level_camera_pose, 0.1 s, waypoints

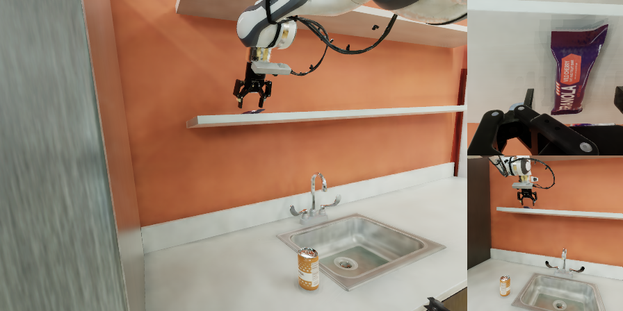R 69 -61 893, -17 92 36, -90 0 -44, 87. Camera 591, -1 13 99, 100 6 0
R517485473483592536410500456087

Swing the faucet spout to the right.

R527475458483592536410500457087
